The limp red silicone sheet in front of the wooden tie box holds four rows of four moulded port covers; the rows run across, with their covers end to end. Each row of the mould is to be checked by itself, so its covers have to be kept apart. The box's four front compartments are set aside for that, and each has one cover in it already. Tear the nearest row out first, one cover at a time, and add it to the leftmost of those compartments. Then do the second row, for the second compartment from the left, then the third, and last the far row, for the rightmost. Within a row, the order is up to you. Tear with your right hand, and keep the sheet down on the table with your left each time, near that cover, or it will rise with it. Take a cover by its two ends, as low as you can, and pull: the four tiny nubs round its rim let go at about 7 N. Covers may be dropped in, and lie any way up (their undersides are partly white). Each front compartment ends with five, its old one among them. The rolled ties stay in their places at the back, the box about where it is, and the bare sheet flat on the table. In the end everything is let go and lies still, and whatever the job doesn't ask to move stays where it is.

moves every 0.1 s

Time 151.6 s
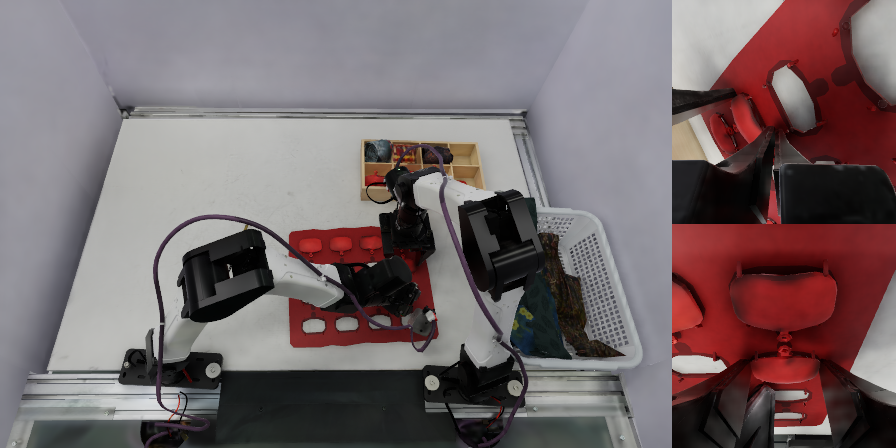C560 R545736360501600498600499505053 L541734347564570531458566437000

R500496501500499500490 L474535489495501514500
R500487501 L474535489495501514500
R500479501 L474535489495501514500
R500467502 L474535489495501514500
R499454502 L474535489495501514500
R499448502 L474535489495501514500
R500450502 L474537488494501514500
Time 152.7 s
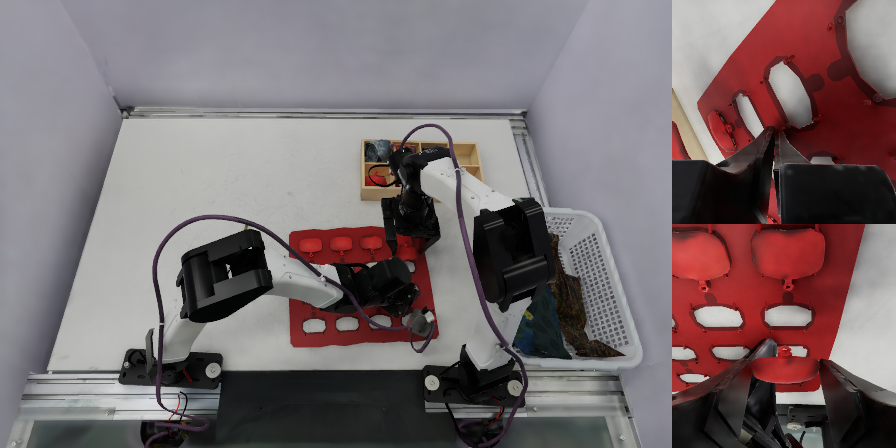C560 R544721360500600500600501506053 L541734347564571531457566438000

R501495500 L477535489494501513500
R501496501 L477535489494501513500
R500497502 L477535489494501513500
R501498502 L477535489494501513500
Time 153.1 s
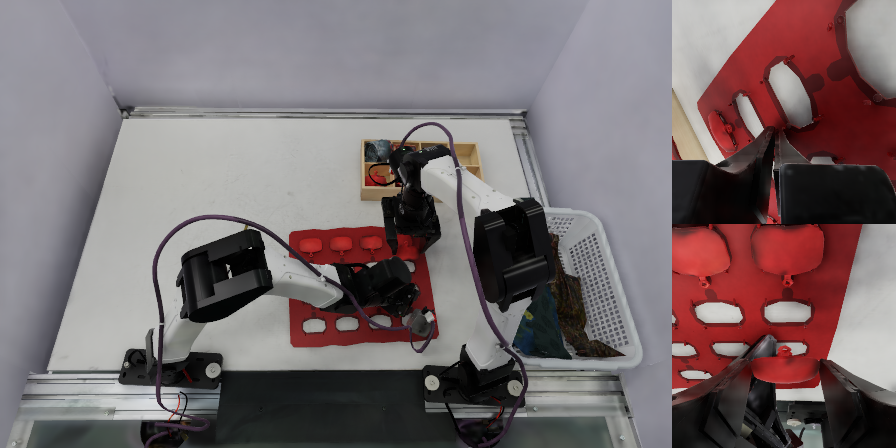C560 R544720360500600499600500506053 L541734347564571531457566438000

L477535489494501513500
L477535489494501513500
R501502500 L477535489494501513500
R501503500 L477535489494501513500
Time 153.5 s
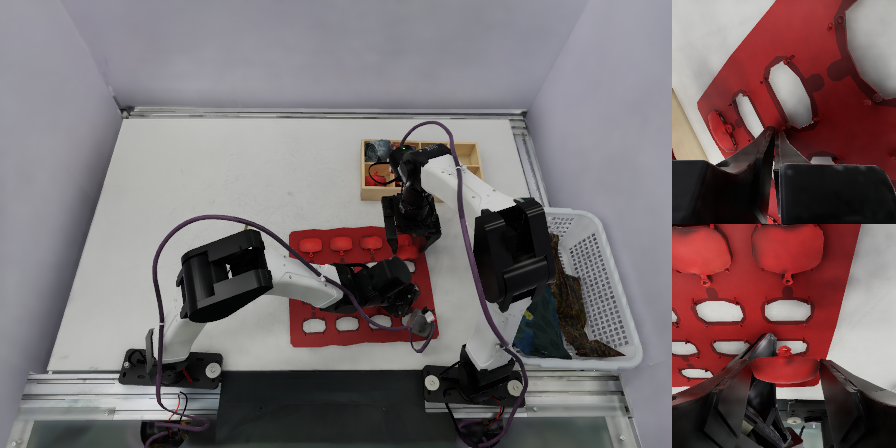C560 R544719360500600499600500506053 L541734347564571531457566438000

R501503501 L477535489494501513500
R501503501 L477535489494501513500
R501502501 L477535489494501513500
L477535489494501513500
L477535489494501513500
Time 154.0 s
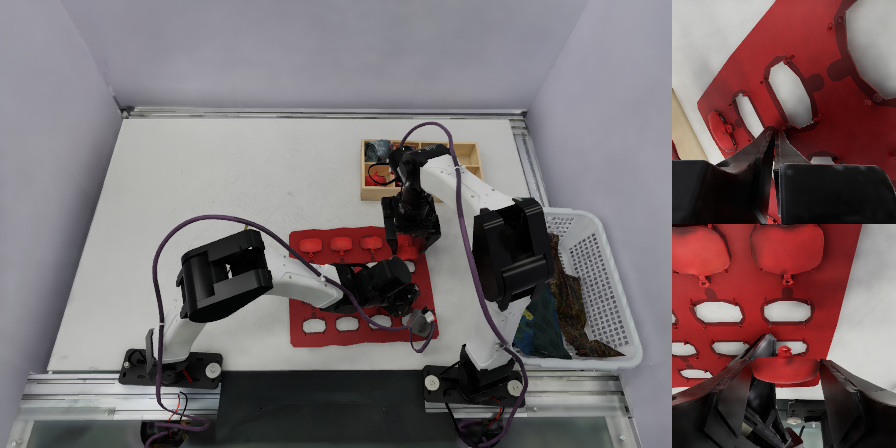C560 R544720360500600498600500506053 L541734347564571531457566438000

L477535489494501513500
R502499506502500500490 L477535489494501513500
R505497511503500500490 L477535489494501513500
R509494521505500500490 L480529491494501513500
R513492529507501500490 L484524493494501513500
R517491537509501500490 L491514496494501513500
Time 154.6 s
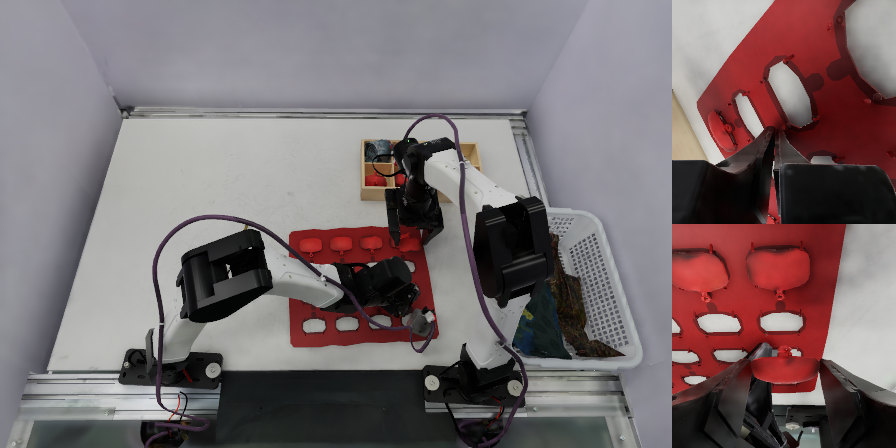C560 R546718366500600503600500503053 L540734347562572530456565437000

R519491539510501500490 L497504499494501512500
R520492542510500500490 L499492500495501510500
R519492544510499500490 L501481501497500507500
R519495546510499500490 L502475502498500503500
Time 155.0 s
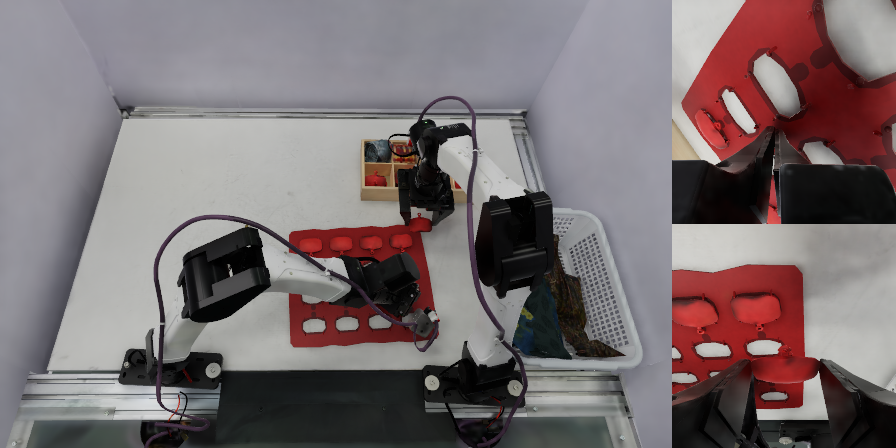C560 R553715377500599511600500500053 L538734346553581526448555435000

R519496546511499500490 L506470503
R519499546511499500490 L507473505501500497500
R519500547511499500490 L510473505501500494500
R518500550510499500490 L513473506502499493500
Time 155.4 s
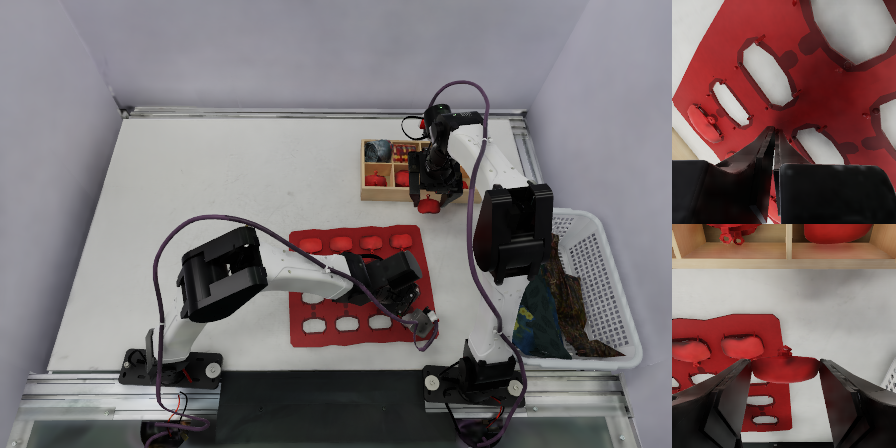C560 R559715390500598519600500498053 L536733345549584525445551434000

R517501551510499500490 L515473507502499492500
R517501550508499500490 L516473507502500492500
R517501548507499500490 L516473508503499491500
R516501543506498500490 L515476506502500492500
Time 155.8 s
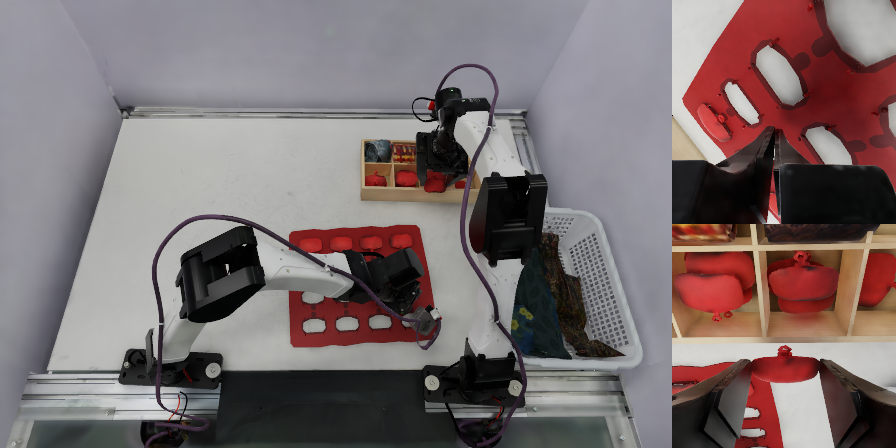C560 R565716406501596526600500497053 L538730345551582525446553434000

R514501536504498500490 L511482504502500494500
R511501524 L505491504501500496500
R507500518 L500498502
R504500508500498501514 L488502504500498499500
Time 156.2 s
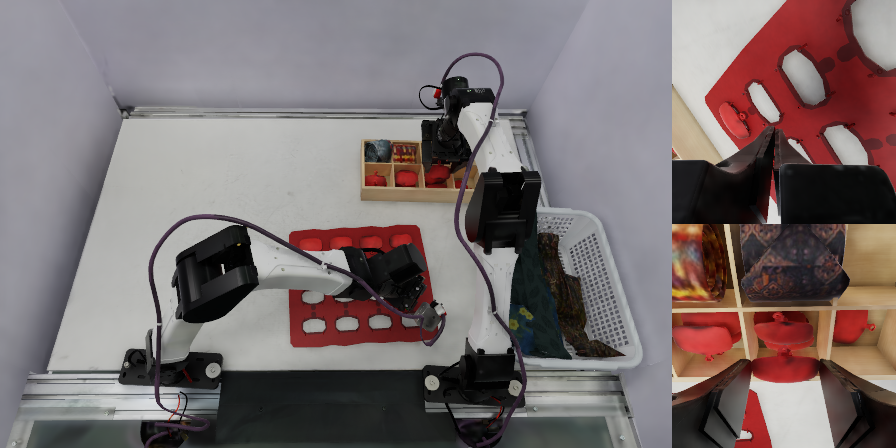C560 R568717415501596529600499497053 L540726346555580526449556435000

R501499502500498501513 L478504506
R500499499500498501511 L464507509499496500500
L454510512499495501500
R499498500 L451511513499494501500
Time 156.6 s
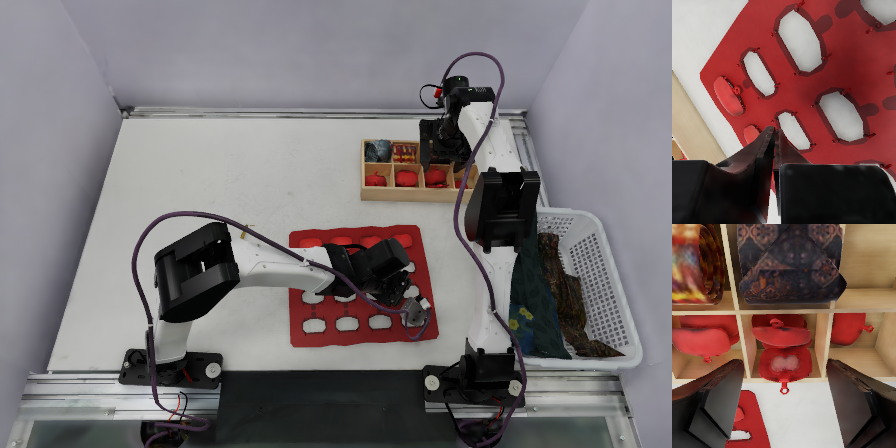C560 R569717415502596529600499497065 L531724348555579528452557433000

R499498500 L451511512499494501500
R495494495 L453511511499495500500
R491490490 L453512511498495501500
R483488478 L452513511498495501500
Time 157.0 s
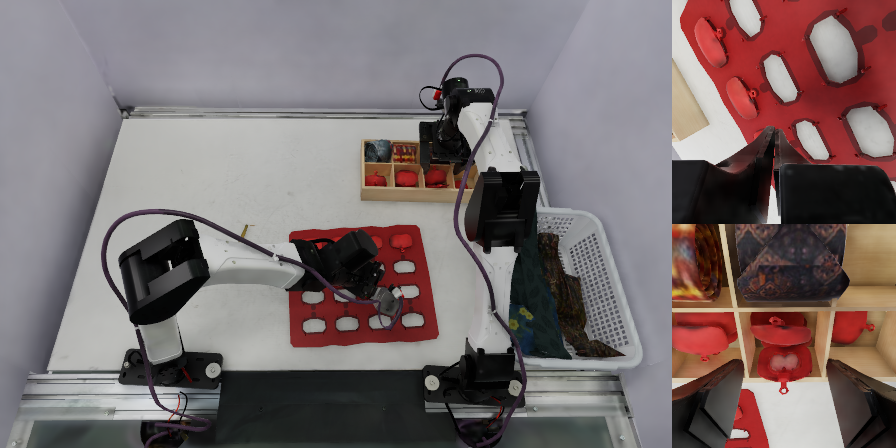C560 R569718414501596527600499498065 L519724352554578531457557430000

R477483470500499501500 L452513511498496501500
R469479468 L451514509498496502500
R463478472504499502500 L452514509499497502500
R460486473504500502500 L452514508499497502500
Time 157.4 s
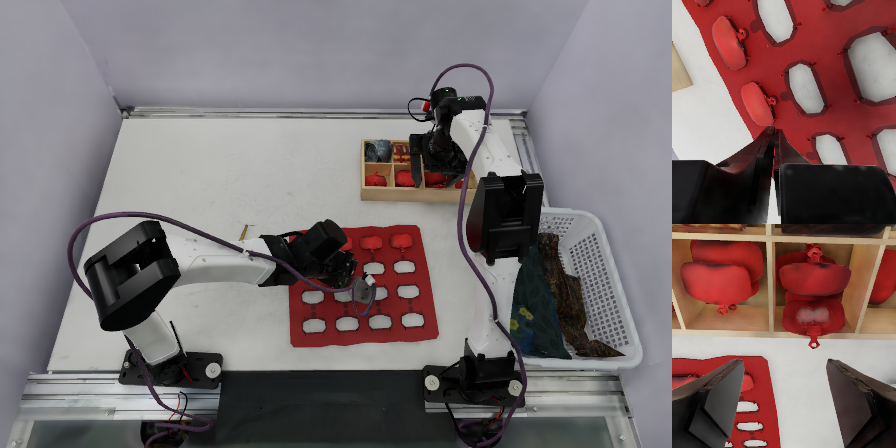C560 R561715401500597522600499502065 L504724356553578534464557426000

R461492476503502501500 L452515508499498502500
R459498478502502501500 L455516507498498503500
R458498481502503501500 L459516506498499503500
R457499484502503501500 L469522502498500503500
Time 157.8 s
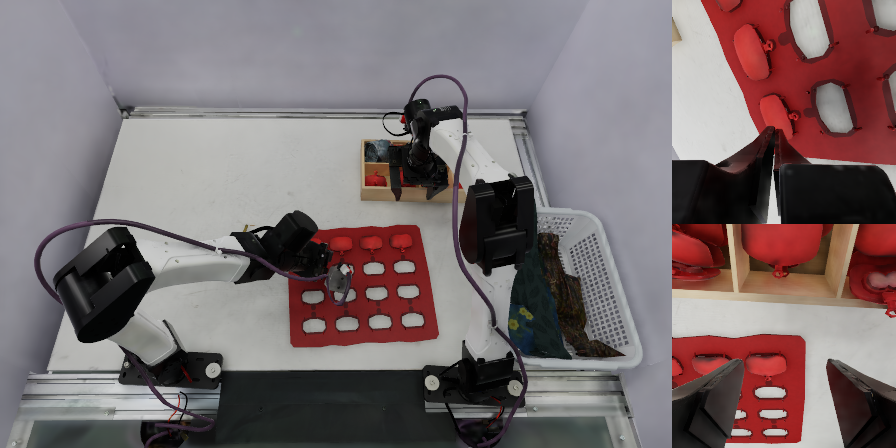C560 R548717394499598519600500504065 L491723361552577537470557424000

R457499486502503501500 L476527498498502504500
R457499487502503501500 L485531495498503504500
R457501486502504500500 L491532495498503504500
R457503486501504500500 L493531496498502503500
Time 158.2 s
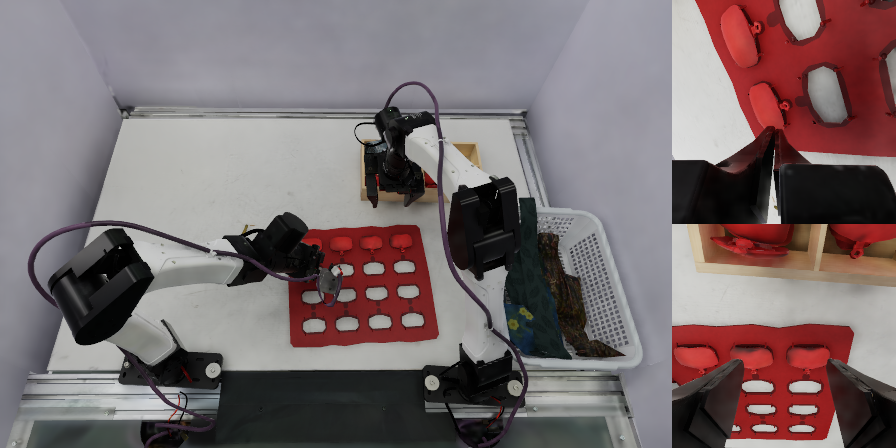C560 R534717389497598519600501506065 L489727361552577537469557424000

R457506486500504500500 L492533496498502504500
R458509486499504499500 L491532495498502504500
R458511487499504499500 L491531495498502504500
R457511487499504499500 L488529493498501504500
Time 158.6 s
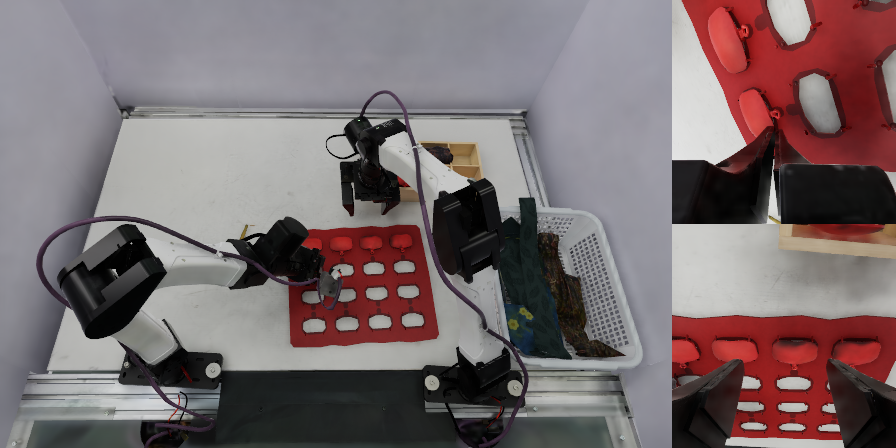C560 R521720385497598517600502506065 L489730361553576537469558424000

R457510486498503499500 L485529490497501505500
R457509486498503499500 L482528488497501505500
R458509486498503499500 L482527487497501505500
R459512484497504498500 L481526486498501504500
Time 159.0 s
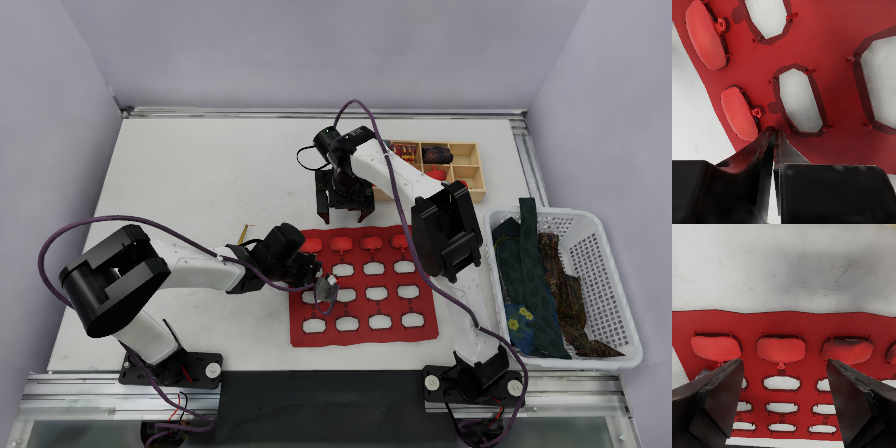C560 R507723381496599516600503507065 L487734359552577537469557424000

R461513484497504498500 L482523487498501504500
R472510488498504498500 L483522488498501504500
R478511488498504498500 L482523487496501506500
R483509490499504498500 L481524486496501506500
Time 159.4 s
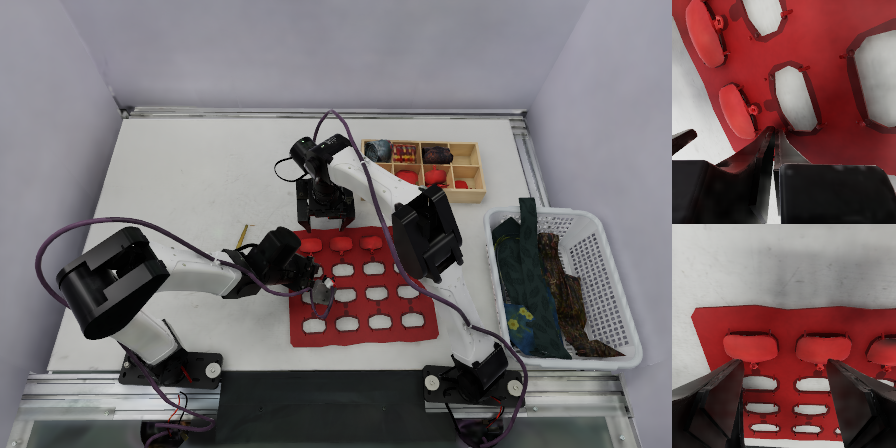C560 R498726377496599513600503507065 L486734359554575538470559425000

R482509492499503499500 L480525485496501507500
R486508493 L481525485495501507500
R487508494 L479527484495501507500
R489507495 L478528483495501508500
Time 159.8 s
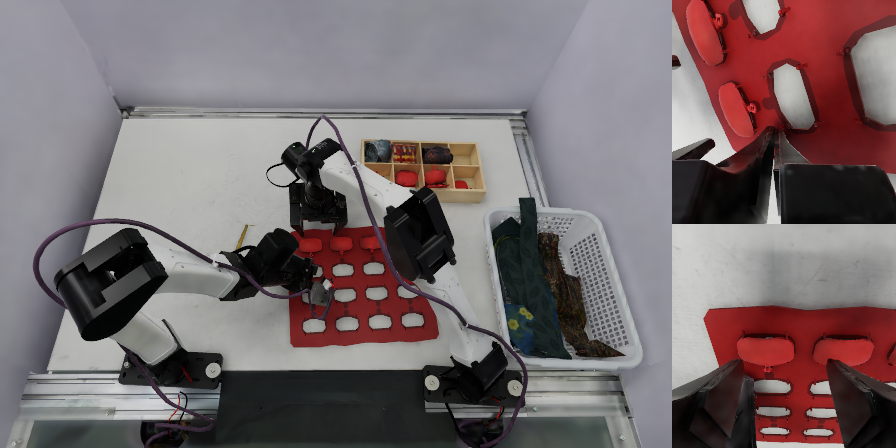C560 R494728376497599512600503506065 L486734358556574539471561426000

R490506496 L478528482494501508500
R490506494 L479528483494501509500
R490507494 L479528484493501509500
R491506495 L479528484493501509500
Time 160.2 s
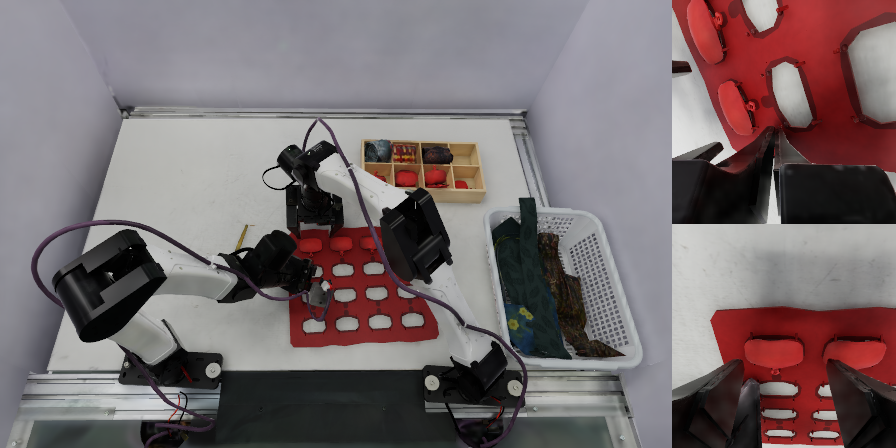C560 R492729375497599512600503506065 L485734358556573539471562427000

R490507496 L480528484493501509500
R490507497 L480528484493501509500
R491506498 L480528484493501509500
R493505498 L481527485493500509500
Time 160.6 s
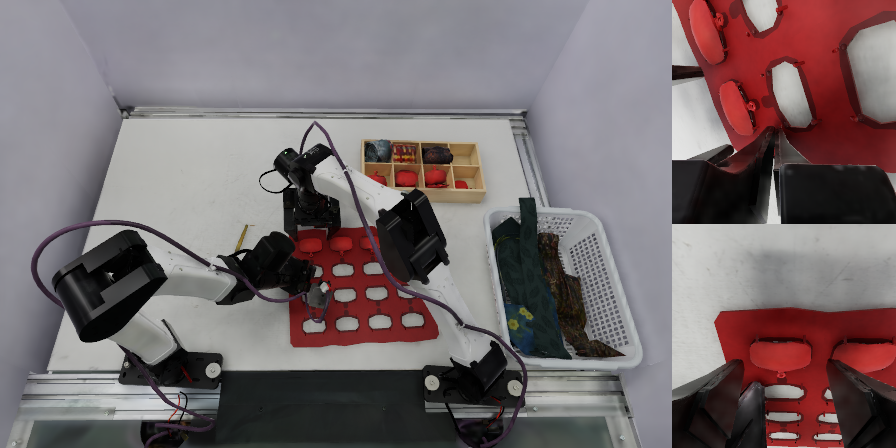C560 R491731374497599511600502506065 L485734358557572540471563428000

R494503499 L481527485492500509500
R494502499 L481526485492500510500
R494502500 L481527484491500510500
R494502499 L480527484491500510500
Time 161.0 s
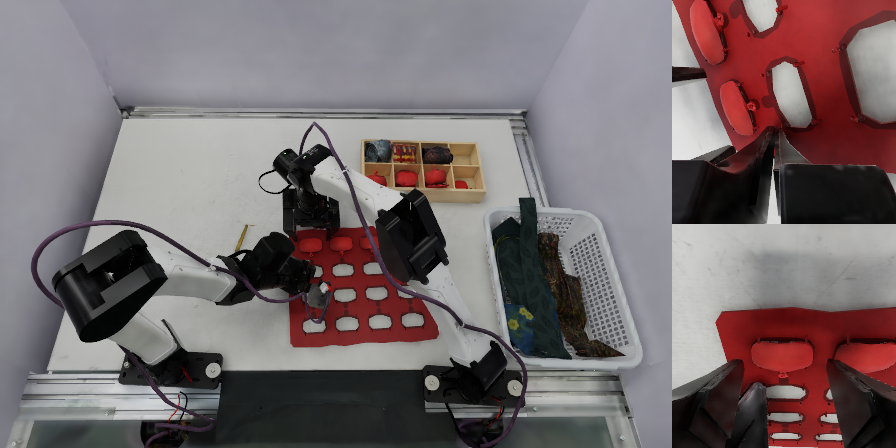C560 R490731374497599511600502506065 L485734358557571540471563428000

R495502500 L481527485492500510500
R498502500 L481526485492500510500
L481526485492500510500
R501500503 L481527484491500510500
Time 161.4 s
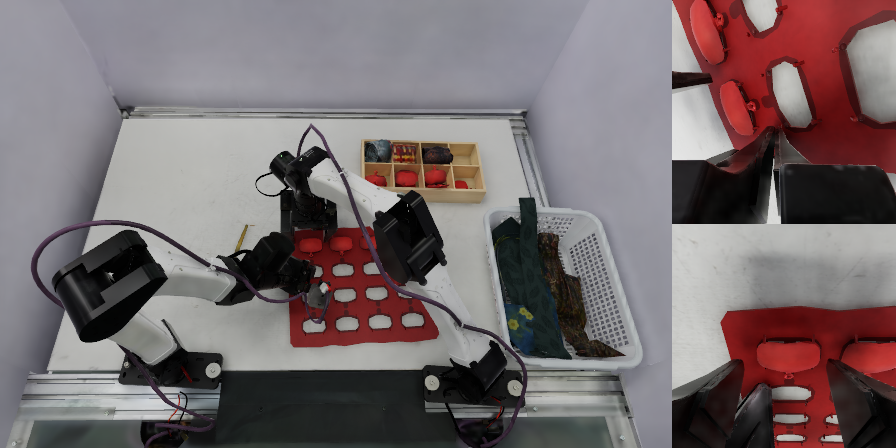C560 R489732374498599512600502505065 L485734358557571540471563428000

R501500502 L481527484491500510500
L481526485492500510500
L481527485492500510500
L481527484491500510500
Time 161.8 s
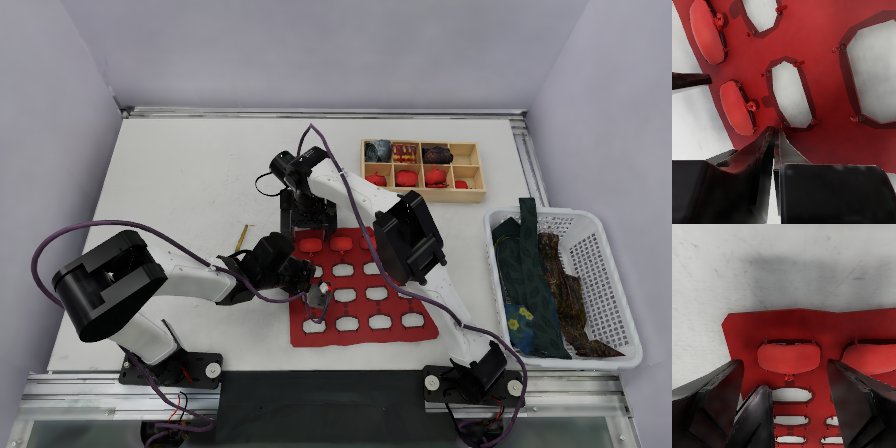C560 R489732374498599512600502505065 L485734358557571540471563428000

L481527484491500510500
L481527484491500510500
R502506499498498499500 L481526485491500510500
R503512498497497497500 L481526485492500510500
R504519496495497496500 L481527484491500510500
R505524495495497495500 L481526485491500510500
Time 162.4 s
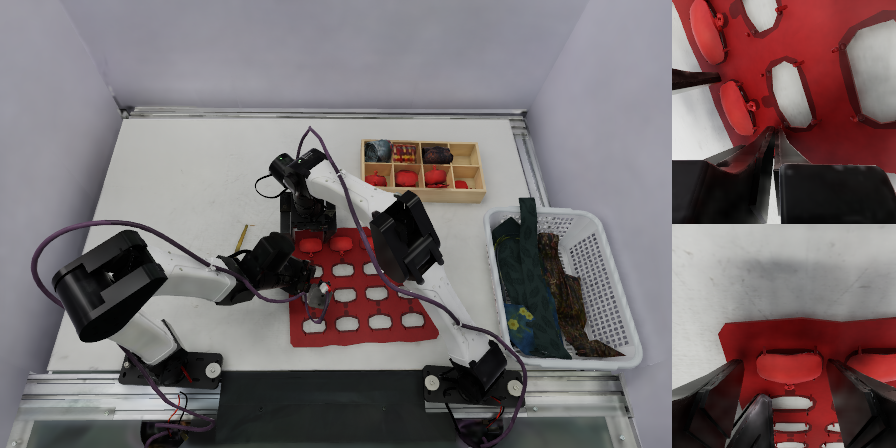C560 R489735374499599511600500505065 L485734358557571540471563428000

R507525493494498495500 L481527484491500510500
R508528492493498494500 L481527485491499510500
R508527492493498494495 L481526485491500510500
R508527492494498495495 L481526485491500510500
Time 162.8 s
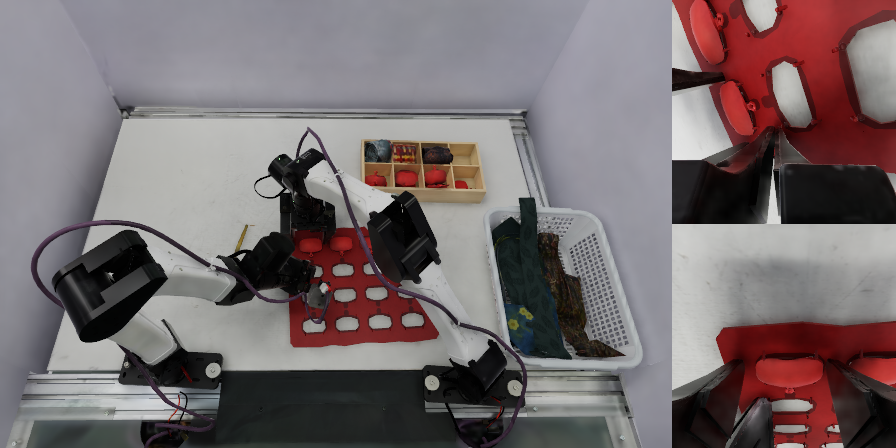C560 R489735374500600510600500505063 L485734358557571540471563428000

R509526492494498495487 L481526484491500510500
R509526492495498495490 L481526484491500510500
R508523492495498496482 L481526485491499510500
R505519493497498497488 L481526485491499510500
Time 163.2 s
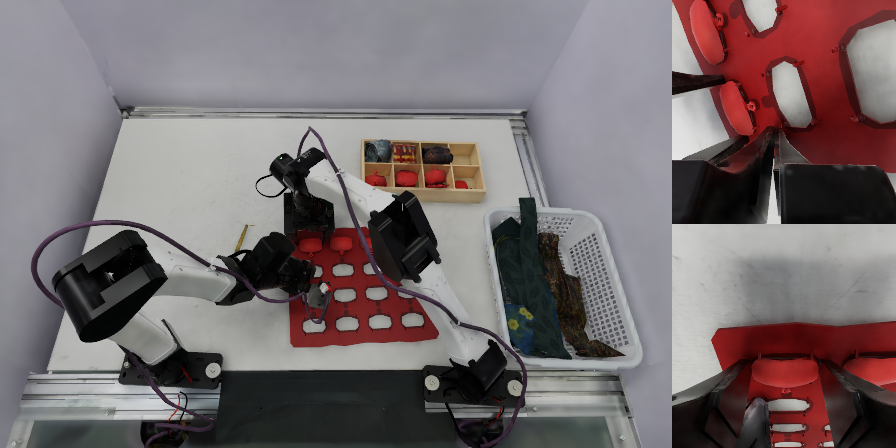C560 R490735374500600509600499505053 L485734358557571540471563428000

R503513494498498498488 L481526485492499510500
R502507495499498499489 L481526485492500509500
R501503496500498500489 L481526485492499509500
R500499496 L481526485492499510500
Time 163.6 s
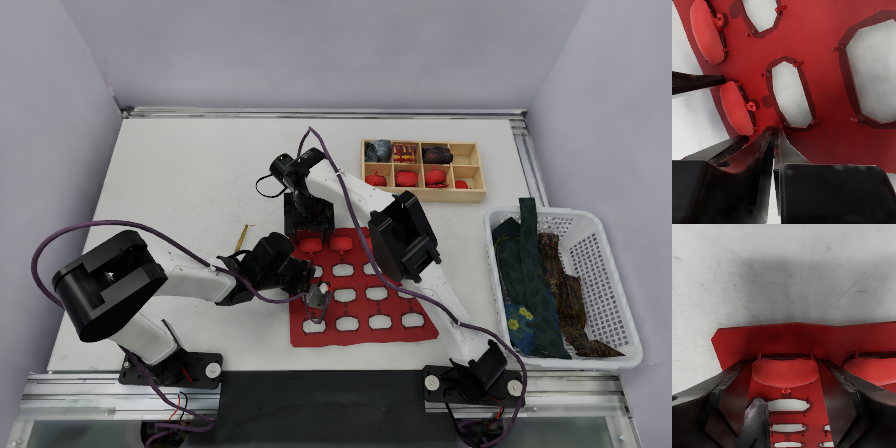C560 R490735374500600509600499505052 L485734358557571540471564429000

R500491497 L481526485491499510500
R500483497 L481526485491499510500
R500470497 L481526485491499510500
R500457498 L481526485491499510500
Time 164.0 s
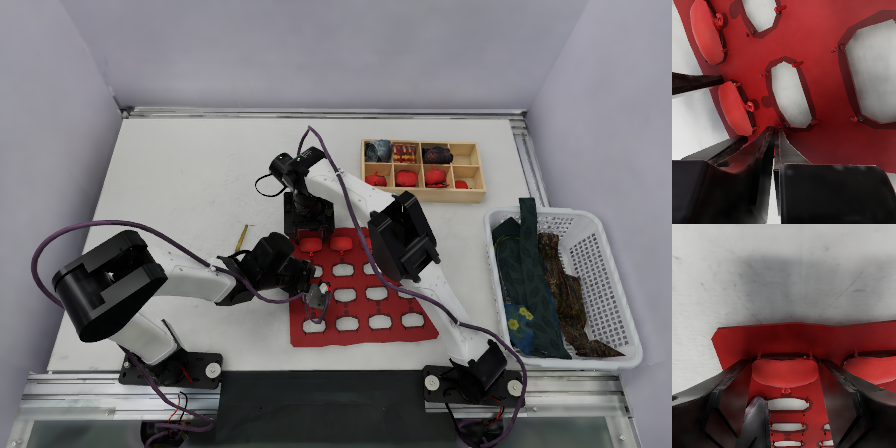C560 R490734375501600509600498505052 L485734358558571540471564429000

R499449497 L481526485491499510500
R501452495 L481526485491499510500
R507472489497498498490 L481526485491499510500
R509489486495498496490 L481526485491499510500
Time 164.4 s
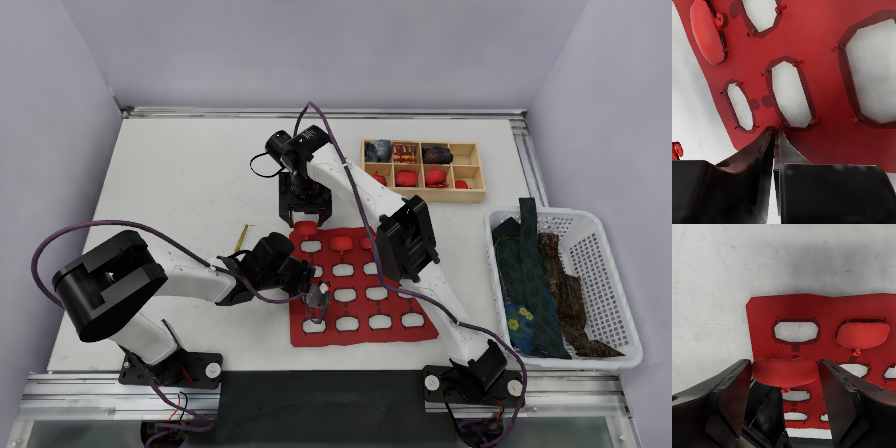C560 R488720377497599514600503505052 L485734358557571540471564429000

R510501486494498495490 L481526485491499510500
R507501489495498496490 L481526485491499510500
R505501491496498497490 L481526485491499510500
R503501492497498498490 L481526485491499510500
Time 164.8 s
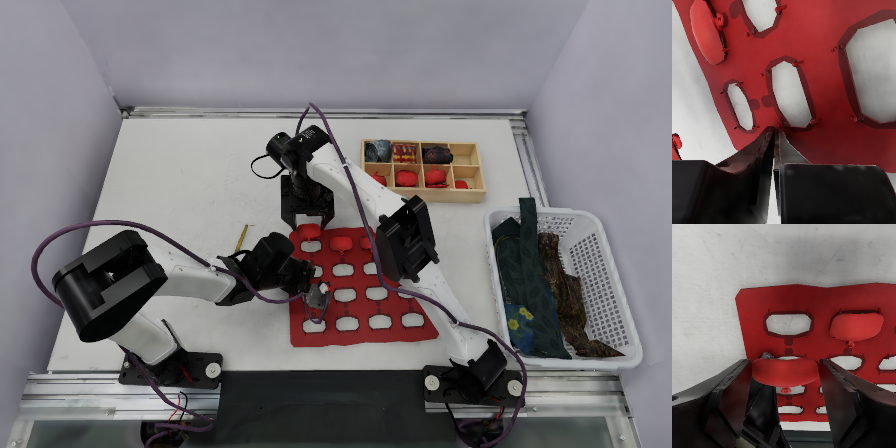C560 R489720375499599511600500505052 L485734358557571540471564429000

R502500493498498499490 L481526485491499510500
R501500495 L481526484491499510500
R501500495 L481526485491499510500
R501499496 L481526485491499510500
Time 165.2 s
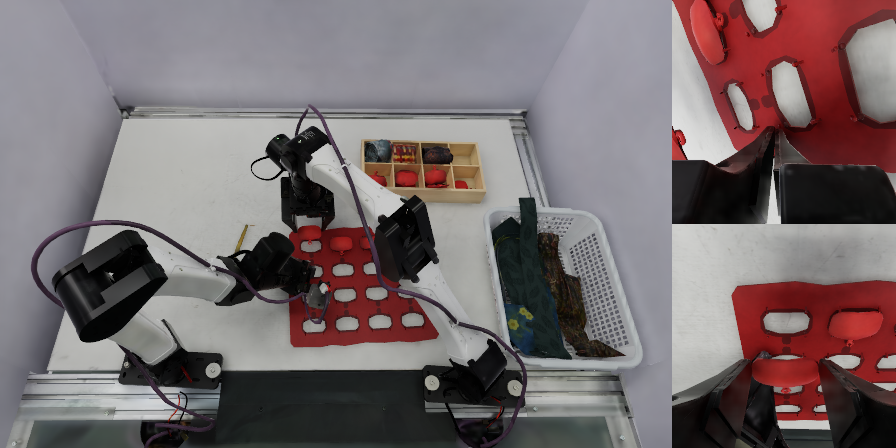C560 R489720375500599510600499506052 L485734358557571540471564429000

R500498498 L481526485491499510500
R499496499 L481526485491499510500
R499495500 L481526485491499510500
R499495500 L481526485491499510500
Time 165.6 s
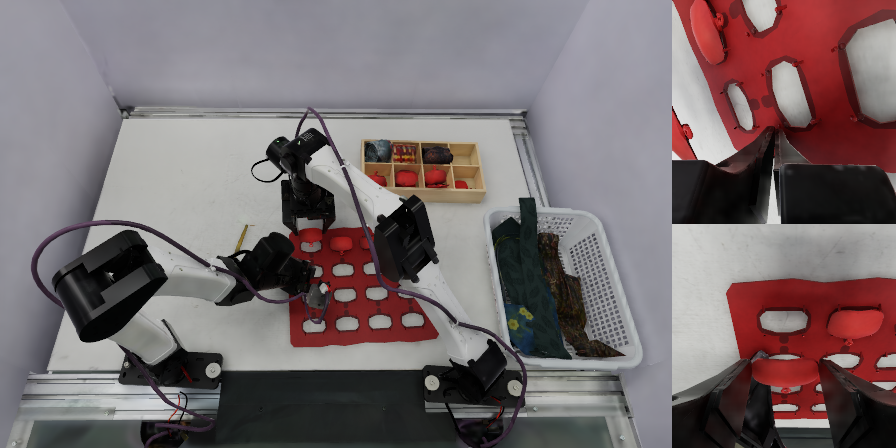C560 R490722373501600508600498507052 L485734358557571540471564429000

R498494501 L481526485491499510500
R499493501 L481526485491499510500
R499494501 L481526485491499510500
R499494501 L481526485491499510500
R499497501 L481526485491499510500
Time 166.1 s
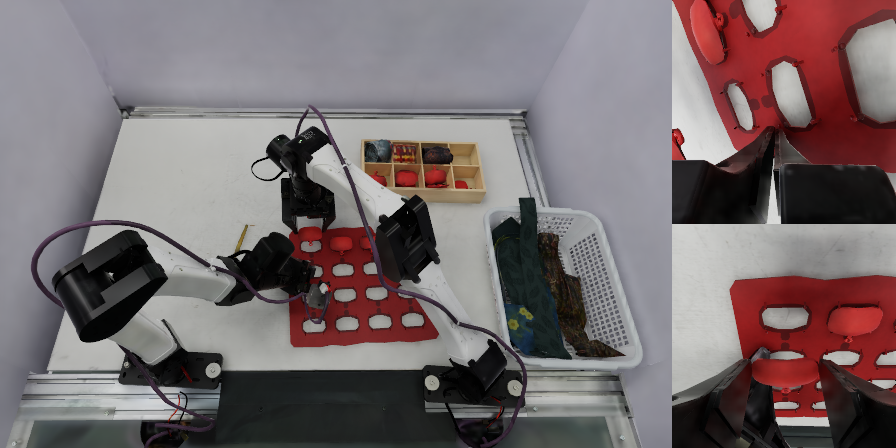C560 R490720374500600509600500507052 L485734358557571540471564429000

L481526485491499510500
L481526485491499510500
L481526485491499510500
L481526485491499510500
L481526485491499510500
L481526485491499510500
R505501503 L481526485491499510500
R511500504501501499490 L481526485491499510500
R525498509502501499490 L487518489491499510500
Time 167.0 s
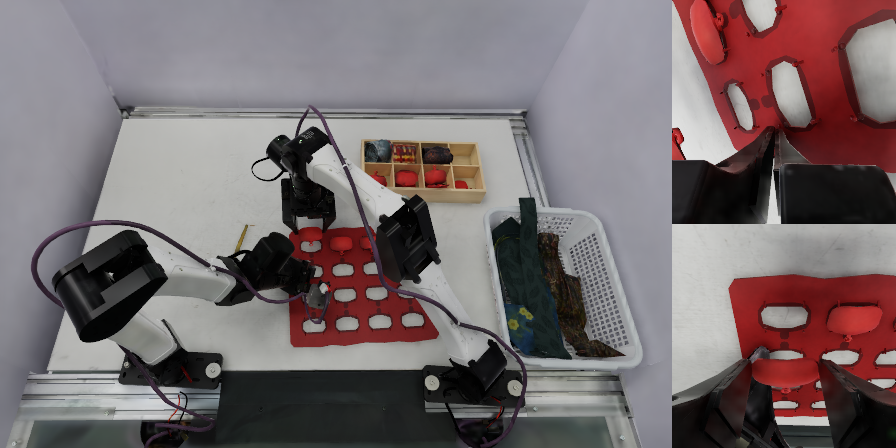C560 R491721373501600508600499507052 L485734358557571540471564429000

R537494515504501500490 L493510494491499510500
R537489520506501502490 L496506497491499510500
R538485528509502503490 L497494497492499508500
R538488529510501503490 L497483498494499506500
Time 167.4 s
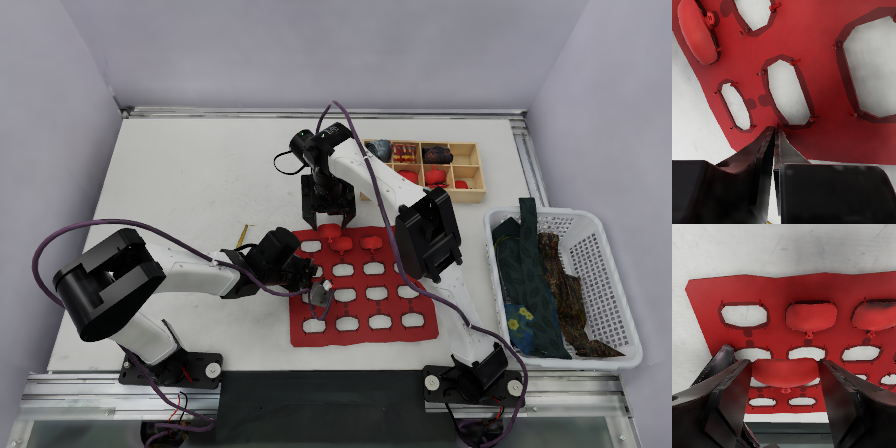C560 R502718375501600510600499505052 L484734358552578536467557425000

R540494525509501501490 L498473499496499504500
R543496524508500500490 L502472502
R545495527509501500490 L507473506
R544495527509500500490 L508480507502499497500
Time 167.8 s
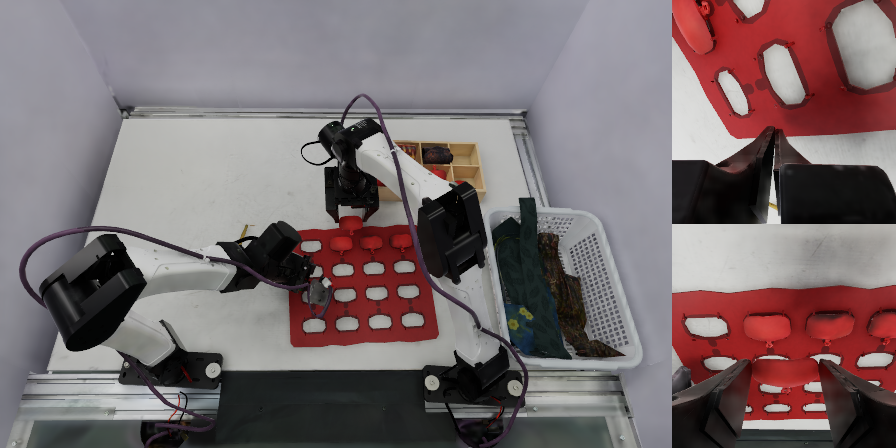C560 R515717379500599513600499503052 L482730356547582532463551422000

R546495526509500500490 L509483507502499496500
R546495526508500500490 L511482509503499495500
R545496525507500500490 L513480511504499494500
R546497525507500500490 L514479512505499493500
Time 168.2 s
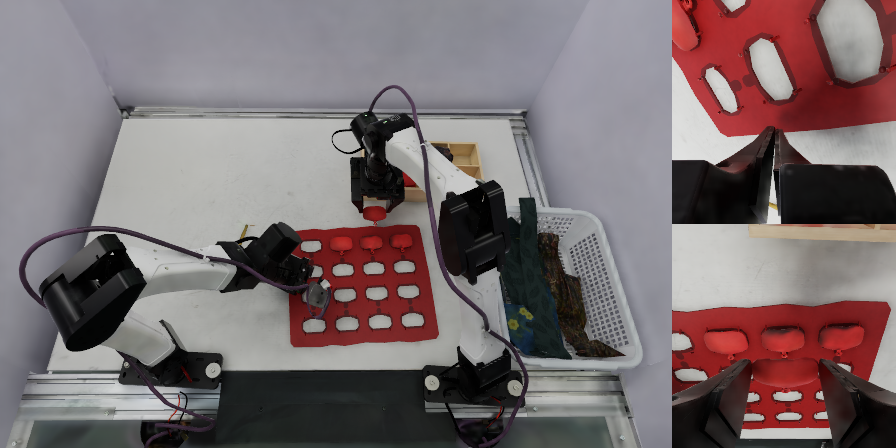C560 R528715385500598518600500501052 L481731355545584531462549421000

R546499523507499500490 L515479512505499493500
R544499521506499500490 L514481511505499493500
R544498522506499500490 L514487509504500495500
R544498522506499500490 L515494507502501497500
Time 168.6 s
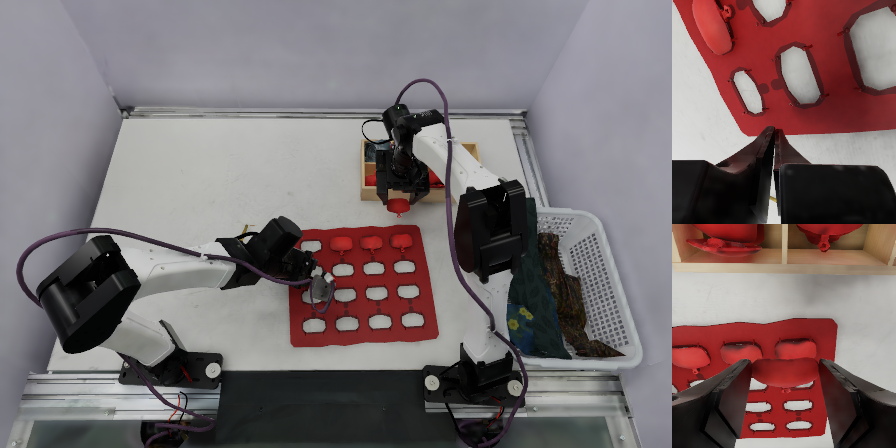C560 R541715390501598521600499500052 L484727357549581534465553423000

R543500520506498501490 L515498505
R544500520506498501490 L526502506501502500500
R543499522506498501490 L534507506
R542499524506499501490 L541508506501503501500
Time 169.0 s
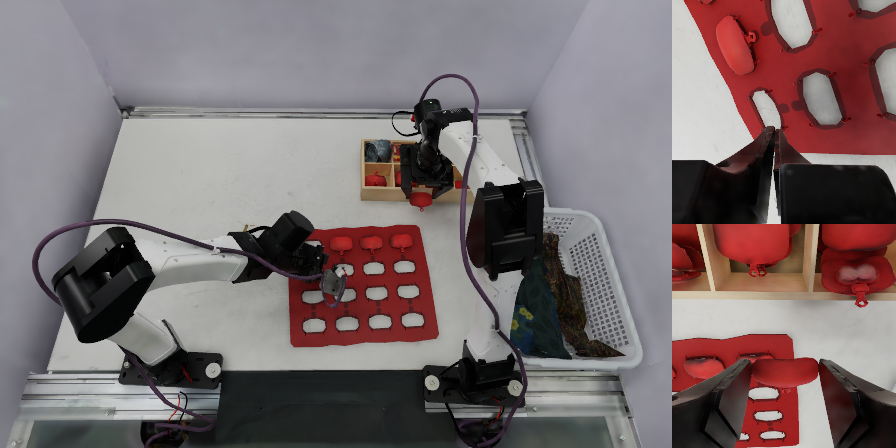C560 R556715395501597524600499499052 L492726360551580533465554423000

R542499526506499501490 L538509506502502501500
R541500530507499501490 L532509507
R539500533507499501490 L527510507502501501500
R538505537507499500490 L519514505
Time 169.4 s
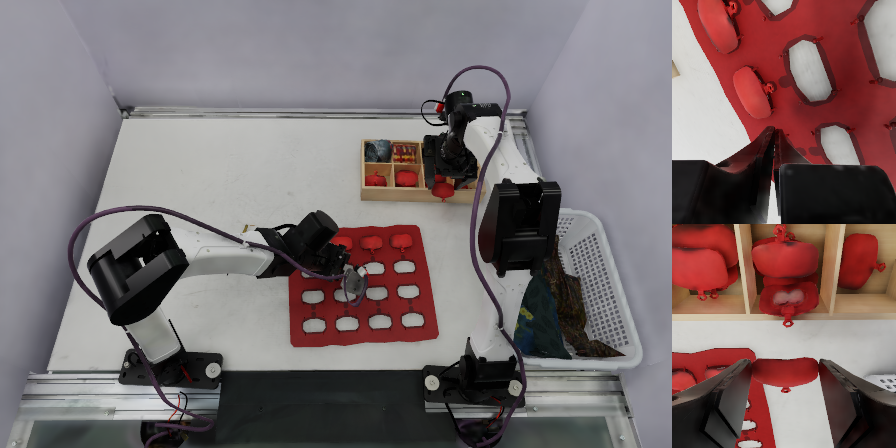C560 R569713400501596529600499498052 L502728361552579532463554424000

R538510538505498500490 L511517503
R537512537504498500490 L505520501
R536511539503499500490 L503520500
R536510538503499501490 L501521500
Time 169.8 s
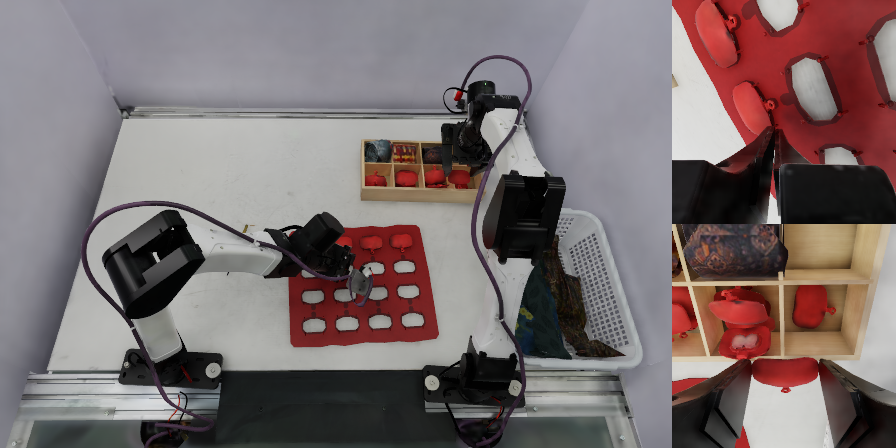C560 R580713411502594533600499497052 L505731362553579532463555425000

R528510531 L499520498
R521512520 L495521495501499503500
R515512512 L491523493501499503500
R510511507498499501514 L487524490501499504500
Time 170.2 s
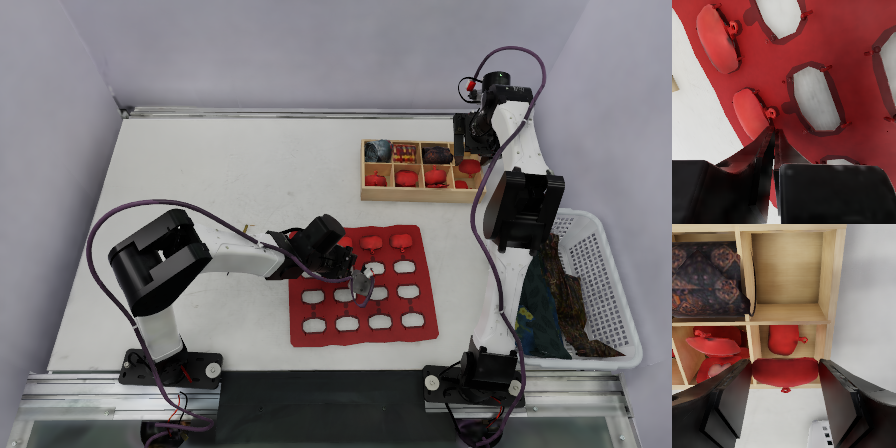C560 R587714418502594535600499497053 L505733363554578533465556425000

R506510504499499501514 L484525488500500504500
R504511501499500501512 L483523488500500504500
R504510502 L483522487500500504500
R504510502 L480524484499500505500
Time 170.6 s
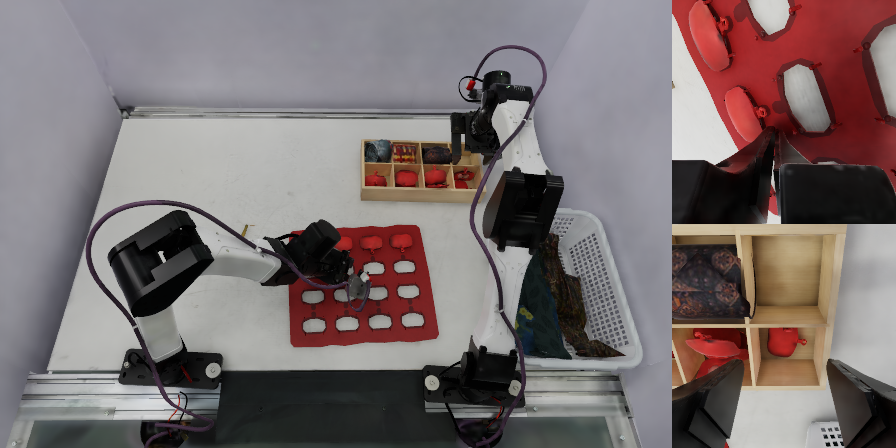C560 R587714418501594535600500498065 L505734362556575535466559427000

R504510502 L477526482498500507500
R499506496 L475528481497500508500
R495502491 L473530479496500509500
R486499479497499500500 L473530480495500510500
